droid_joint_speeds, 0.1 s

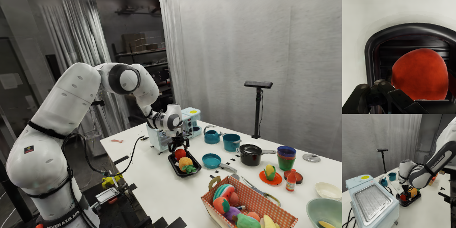R joints 6 45 10 -105 -12 148 132, 599 171 48, -3 0 -100, 95 -30 -3, 76. Camera 121 -551 636, 51 80 -33, 80 -58 -16

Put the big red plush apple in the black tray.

[0.00, -0.04, 0.00, -0.04, -0.01, 0.01, 0.00, 0.00]
